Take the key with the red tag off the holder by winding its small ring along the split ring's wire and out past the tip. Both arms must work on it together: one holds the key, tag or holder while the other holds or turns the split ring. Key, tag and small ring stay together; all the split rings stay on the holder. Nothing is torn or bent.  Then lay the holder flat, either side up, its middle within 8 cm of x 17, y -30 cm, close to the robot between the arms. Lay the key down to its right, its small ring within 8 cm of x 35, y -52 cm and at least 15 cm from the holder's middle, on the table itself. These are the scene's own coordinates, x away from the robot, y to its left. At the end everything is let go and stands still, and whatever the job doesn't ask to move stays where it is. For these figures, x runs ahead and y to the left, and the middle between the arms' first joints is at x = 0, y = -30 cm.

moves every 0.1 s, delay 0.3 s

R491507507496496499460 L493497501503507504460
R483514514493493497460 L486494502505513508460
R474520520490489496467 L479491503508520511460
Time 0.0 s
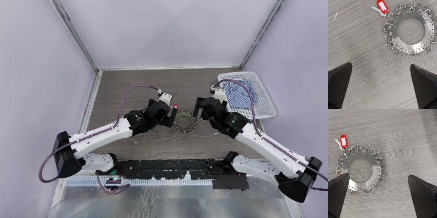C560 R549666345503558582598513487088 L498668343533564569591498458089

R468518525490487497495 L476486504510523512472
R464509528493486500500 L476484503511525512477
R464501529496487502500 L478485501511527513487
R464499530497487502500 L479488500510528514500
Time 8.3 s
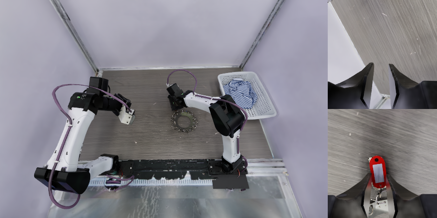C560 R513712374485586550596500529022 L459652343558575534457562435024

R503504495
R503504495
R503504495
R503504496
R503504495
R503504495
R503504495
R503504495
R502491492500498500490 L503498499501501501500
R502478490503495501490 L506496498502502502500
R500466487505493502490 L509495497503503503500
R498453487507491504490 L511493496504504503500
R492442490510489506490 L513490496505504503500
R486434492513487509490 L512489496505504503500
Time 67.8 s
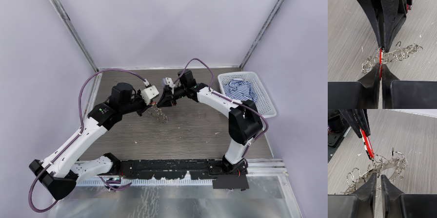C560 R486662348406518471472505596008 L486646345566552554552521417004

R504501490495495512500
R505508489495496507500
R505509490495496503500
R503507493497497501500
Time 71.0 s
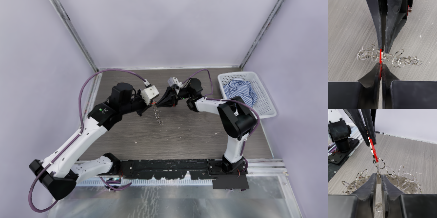C560 R487658347406493468467504594008 L486646345566551554552521417004

hold
hold
hold
hold
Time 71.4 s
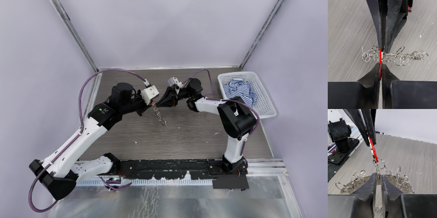C560 R487658347406493468467504594008 L486646345566551554552521417004

hold
hold
hold
hold
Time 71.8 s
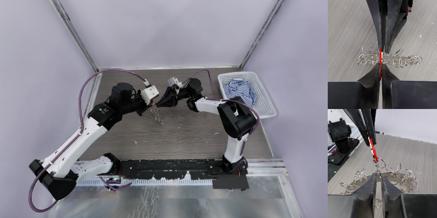C560 R487658347406493468467504594008 L486646345566551554552521417004

hold
hold
hold
hold
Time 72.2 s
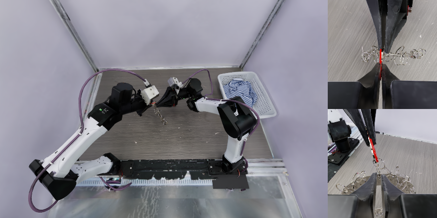C560 R487658347406493468467504594008 L486646345566551554552521417004

hold
hold
hold
hold
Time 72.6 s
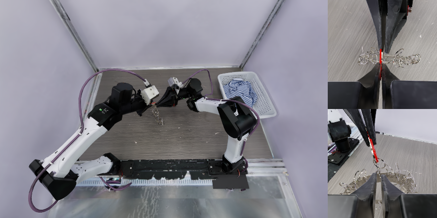C560 R487658347406493468467504594008 L486646345566551554552521417004

hold
hold
hold
hold
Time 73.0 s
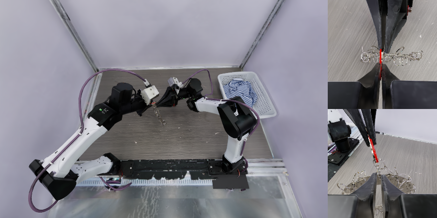C560 R487658347406493468467503594008 L486646345566551554552521417004

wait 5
R500499500500500500491
R500499500500500500491
hold
hold
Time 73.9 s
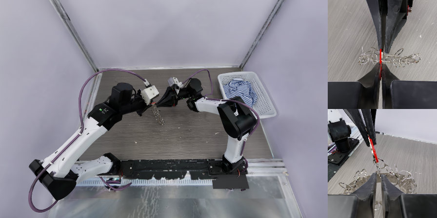C560 R487658347406493468467503594006 L486646345566551554552521417004

hold
hold
hold
hold
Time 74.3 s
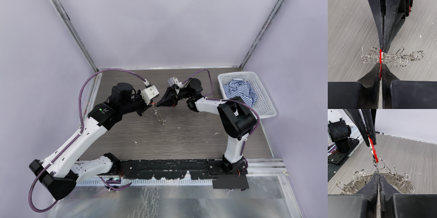C560 R487658347406493468467503594002 L486646345566552554552521417004

hold
hold
hold
R499499500503500493498
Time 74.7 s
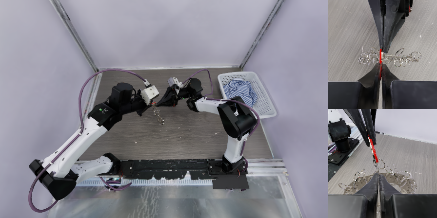C560 R487658347406493468467503594002 L486646345566551554552521417004

R499498500505500485498
R499498499507500478498
R500504497508500473498
R500515495507500468498 L499504497
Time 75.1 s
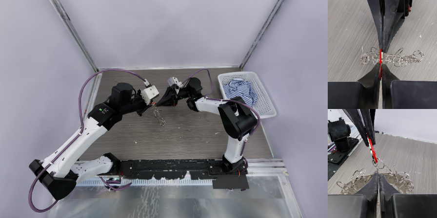C560 R486658348405495468468503595002 L486646345566551555552521417004

R501518491508500463498 L498508496496500502497
R503518489510500460498 L498508495496500502497
R506521489511499458498 L499508494496501502497
R507524488511497457498 L499511493495502502497
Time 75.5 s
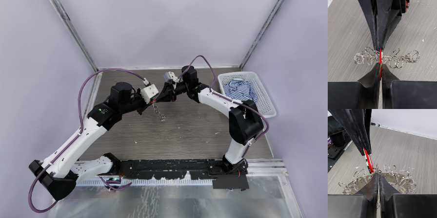C560 R485653350405507470470500595002 L486643347567548557553523418004

R508525487510496459498 L500512492494502502497
R509526488505495470498 L500511493495502502497
R509524489501496481498 L501509494496502501497
R507520493498497490498 L500506498
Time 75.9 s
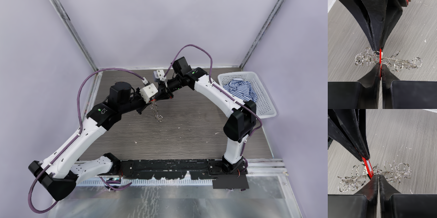C560 R483651350412540476473498596002 L486643347566548558554524419004

R503516496497498495498 L500503502
R499511498497498498498 L500500505
R497509499497498500498 L500497506502498499497
R496508500497498500498 L501496506502498499497
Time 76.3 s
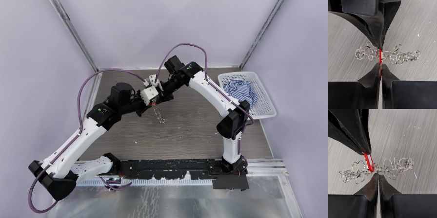C560 R486655347422558477471499596002 L486646344567552553550520416004

R495507500498498501498 L501495506503498499497
R496504499 L500493505503498498497
R498501497 L500492504504498498497
R498498497 L501491504504499498497
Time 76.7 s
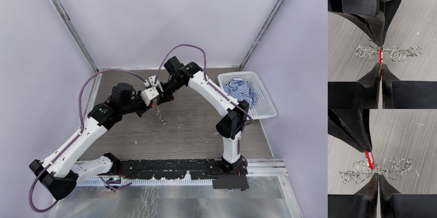C560 R486657347424560476470500596002 L486648344566554552550519416004

R498499497 L501491504504499498497
R499499498 L501492502503500498497
L501494501
L500495500
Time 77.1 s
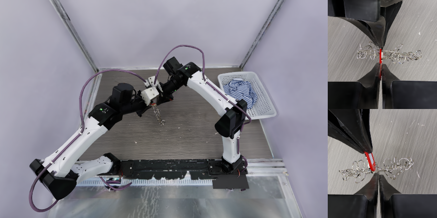C560 R486658347424559475469501595002 L486648345566553553552520417004

L500496500
hold
hold
hold
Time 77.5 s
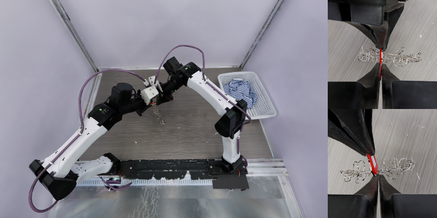C560 R486657347423559474469501595002 L486646346566552555552521417004

hold
hold
hold
hold
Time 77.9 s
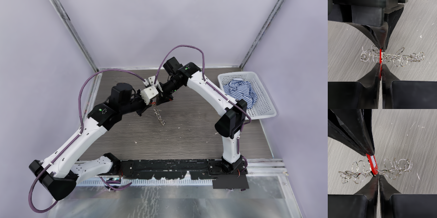C560 R486657347423558474469501595002 L486646346566551555552521417004

hold
hold
hold
hold
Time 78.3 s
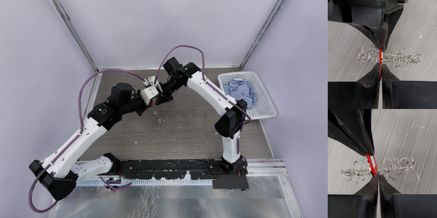C560 R485658347423558474469501595002 L486646346566551555552521417004

hold
hold
hold
hold
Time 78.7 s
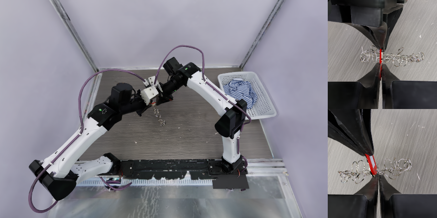C560 R485658347423558474469501595002 L486646345566551554552521417004

hold
hold
hold
hold
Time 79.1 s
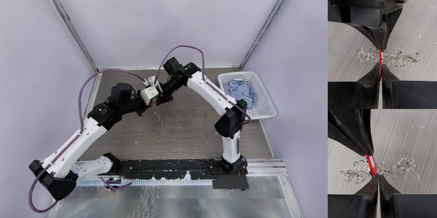C560 R485658347423558474469501595002 L486646345567551554552521417004

hold
hold
hold
hold
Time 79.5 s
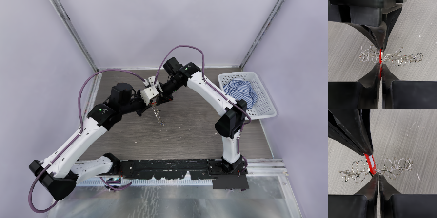C560 R485658347423558474469501595002 L486646345567551554552520417004

hold
hold
hold
hold
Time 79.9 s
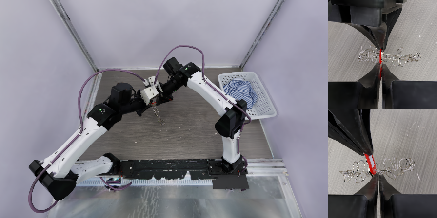C560 R485658347423558474469501595002 L486646345567551554552520417004

hold
hold
hold
hold
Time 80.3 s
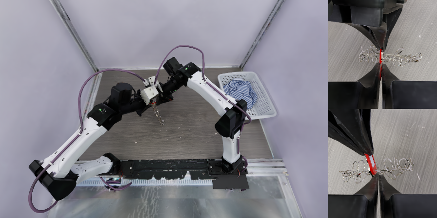C560 R486658347423558474469501595002 L486646345567551554552521417004

hold
hold
hold
hold
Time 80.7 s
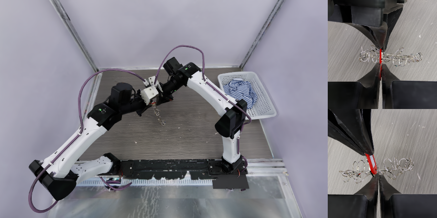C560 R486658347423558474469501595002 L486646345567551554552521417004

hold
hold
hold
hold
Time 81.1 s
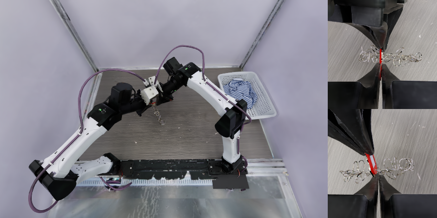C560 R486658347423558474469501595002 L486646345567551554552521417004

hold
hold
hold
hold
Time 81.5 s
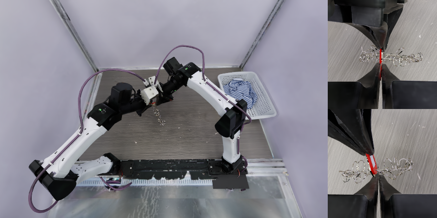C560 R486658347423558474469501595002 L486646345567551554552521417004

hold
hold
R500500500500500500514
R500500500500500500507
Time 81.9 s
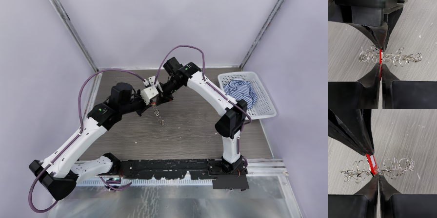C560 R486658347423559474469501595002 L486646345567551554552521417004

R500500500500500500506
hold
hold
hold
hold
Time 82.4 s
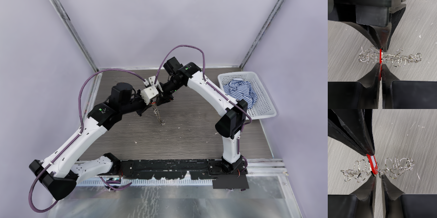C560 R486657347423558474469501595009 L486646345567551554552521417004

R500502500497500507500
R501502500494500514500
R500501501492500522500
R497493505492500528500
R493488508493500532500
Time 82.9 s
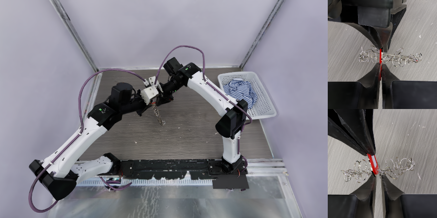C560 R486658347423558474469501595009 L486646345567551554552521417004

R491485507493499534500
R490484507494498535500
R491482507494498535500
R492479508496498535500
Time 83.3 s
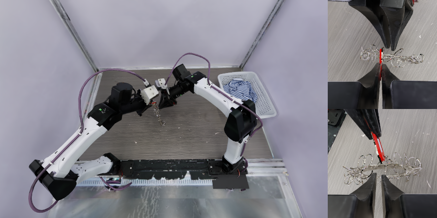C560 R489662345413540471471507595009 L486646345567551554552521417004

R494478507496498535500
R497478505498498529500
R501482503499498524500
R503489500498498519500
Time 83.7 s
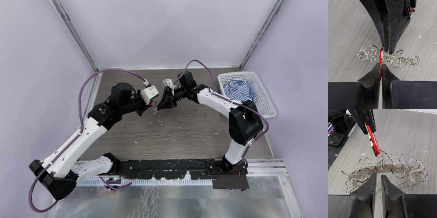C560 R487663346406515470471509595009 L486646345567551554552521417004

R504497499498498513500
R505501499498498509500
R504499500500499506500
R502498504501500504500
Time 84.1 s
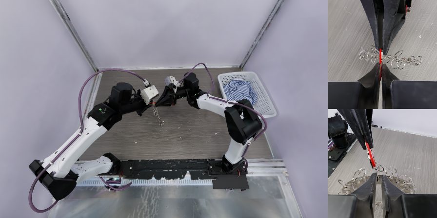C560 R485658347405500470470504595009 L486646345567551554552521417004

R501502505
R500506506
R499509507498502500500
R499509506498502500500
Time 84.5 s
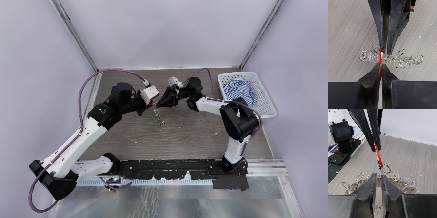C560 R487656345406493466466502594009 L486646345567551554552521417004

R499508506497502500500
R499505504
R500502503
R500500502
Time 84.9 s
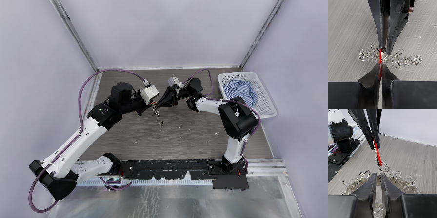C560 R487657346406493466466501594009 L486645346567551554552521417004

R500499502
R499499502
hold
hold
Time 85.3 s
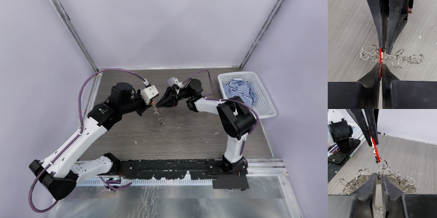C560 R487658347406492467466503594009 L486645346567551554552521417004

hold
hold
hold
hold
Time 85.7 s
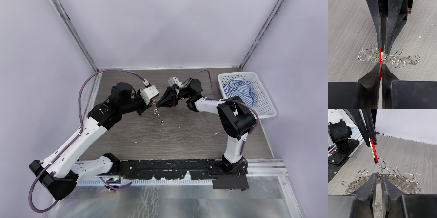C560 R486658347406492468467504594009 L486645346567551554552521417004

hold
hold
hold
hold
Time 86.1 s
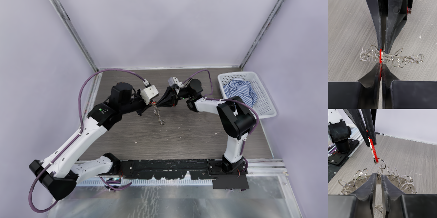C560 R486658347406492468467504594009 L486645346567551554552521417004

hold
hold
hold
hold
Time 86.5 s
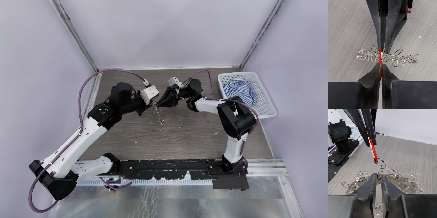C560 R486658347406492468467504594009 L486646345567551554552521417004

hold
hold
hold
hold
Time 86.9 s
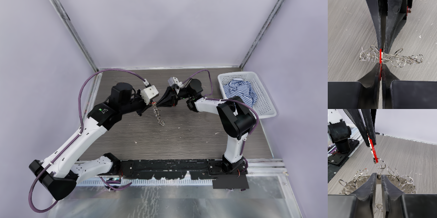C560 R486658347406492468467504594009 L486646345567551554552521417004

hold
hold
hold
hold
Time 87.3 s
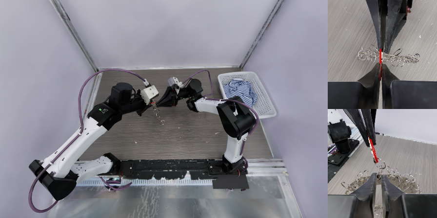C560 R486658347406492468467504594009 L486646345567551554552521417004

hold
hold
hold
hold
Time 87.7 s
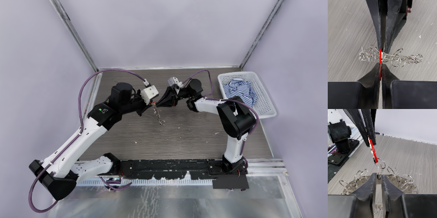C560 R486658347406492468467504594009 L486646345567551554552521417004

hold
hold
hold
hold
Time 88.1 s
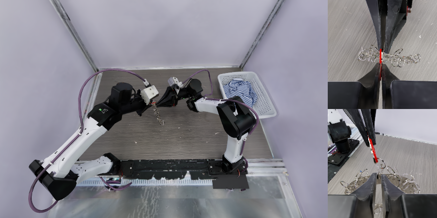C560 R486658347406492468467504594009 L486646345567551554552521417004

hold
hold
hold
hold
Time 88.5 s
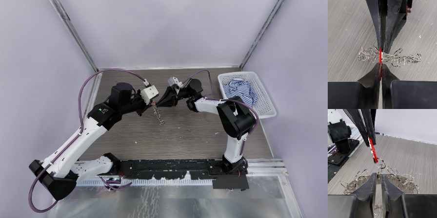C560 R486658347406492468467504594009 L486646345567551554552521417004

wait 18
R501499500500505502500
R501499500500509504500
R501499500499514506500
R502498500499517508500
R502492500500519510500
R501488500502519512500
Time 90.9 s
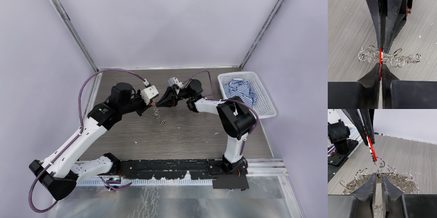C560 R486659347405491469469504595009 L486646345567551554552521417004

R500487498502514510500
R499487497502509508500
R499487498502506506500
R500489496501504504500
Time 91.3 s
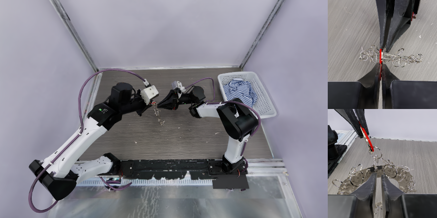C560 R488662348402487485484506598009 L486646345567551554552521417004

R500491494501502503500
R501492493501501503500
R500492493
R500495495
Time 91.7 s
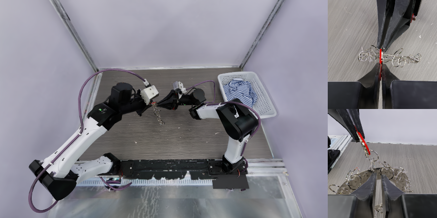C560 R487660350402483492491504599009 L486646345567551554552521417004

R500498498
hold
hold
hold
